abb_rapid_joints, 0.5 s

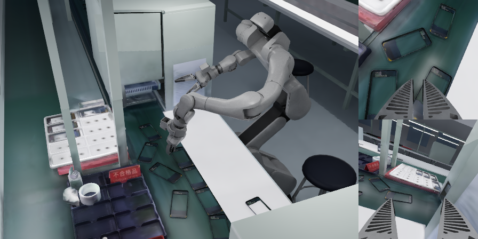R joints -129 -10 9 -163 -7 -16 -3, 342 -270 215, 94 -3 -35, 9 -94 32, 119. L joints -21 44 82 -94 -61 65 -23, 529 82 60, 8 -34 -94, -84 -53 12, 23. Camera 990 1484 1273, -28 -78 -56, -94 34 0
T_ROB_R: MoveAbsJ [-129.3,-9.8,9.2,-162.9,-6.5,-16.3,-3.4], vmax, fine, tool0;
T_ROB_R: g_MoveTo 118.6;
T_ROB_L: MoveAbsJ [-21.1,44.2,82.1,-93.6,-61.0,65.3,-23.1], vmax, fine, tool0;
T_ROB_L: g_MoveTo 22.7;

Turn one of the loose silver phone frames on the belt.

T_ROB_L: MoveAbsJ [-23.2,47.2,88.0,-79.3,-47.1,47.2,-35.8], vmax, fine, tool0;
T_ROB_L: g_MoveTo 23.7;
